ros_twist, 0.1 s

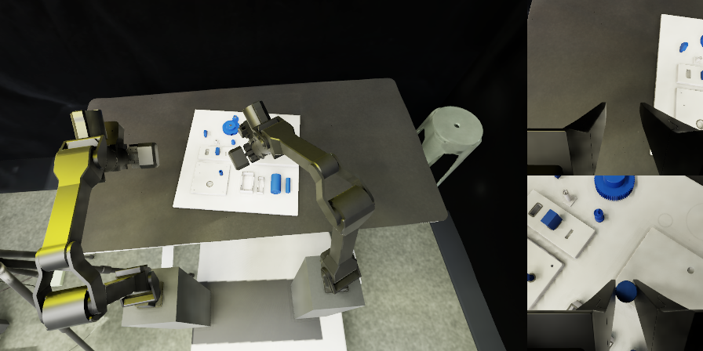R 389 -60 72, 41 21 -89, 44 -90 0, 13. L 330 277 181, 57 0 -82, 1 -100 0, 32. Camera -115 -49 865, 47 -3 -88, -8 -100 0

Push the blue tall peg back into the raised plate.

right_twist: {linear: {x: 0.009, y: -0.008, z: -0.009}, angular: {x: 0.00, y: -0.02, z: -0.03}}
right_gripper: {position: 0.000}
left_twist: {linear: {x: 0.000, y: 0.000, z: 0.000}, angular: {x: 0.00, y: 0.00, z: 0.00}}
left_gripper: {position: 0.032}
